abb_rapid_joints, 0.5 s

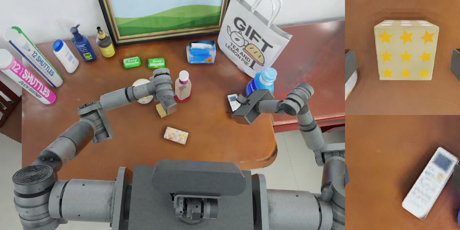R joints 137 -62 -117 -112 60 105 1, 408 -206 141, 32 38 -87, 76 -65 0, 78. L joints -129 -95 158 -95 -37 111 -20, 423 101 80, 0 1 -100, -85 -52 -1, 70. Camera 4 39 1196, 32 2 -95, 5 -100 0
T_ROB_R: MoveAbsJ [137.4,-62.2,-116.7,-112.4,59.7,104.8,0.5], vmax, fine, tool0;
T_ROB_R: g_MoveTo 78.0;
T_ROB_L: MoveAbsJ [-129.3,-95.2,158.2,-94.6,-37.0,111.4,-19.8], vmax, fine, tool0;
T_ROB_L: g_MoveTo 69.7;

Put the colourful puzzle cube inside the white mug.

T_ROB_R: g_MoveTo 77.7;
T_ROB_L: MoveAbsJ [-123.2,-97.6,154.8,-93.1,-28.9,112.9,-15.0], vmax, fine, tool0;
